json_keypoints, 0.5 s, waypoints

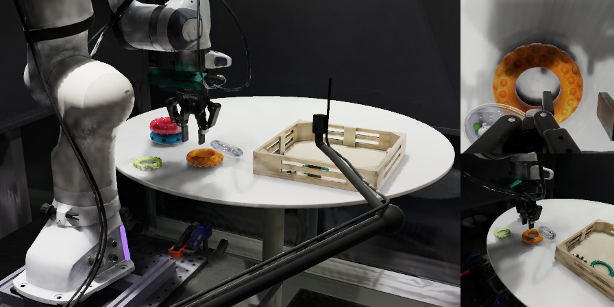R 409 10 57, 0 0 -100, 0 100 0, 41. Camera -813 -697 503, 85 42 -32, 45 -89 0
{"arm": {"points": [409.0, 9.8, 176.8, 409.0, -20.8, 56.8, 408.8, 40.5, 56.8]}}

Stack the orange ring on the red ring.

{"arm": {"points": [410.5, 11.9, 136.3, 409.6, -21.9, 16.2, 409.3, 46.3, 16.4]}}
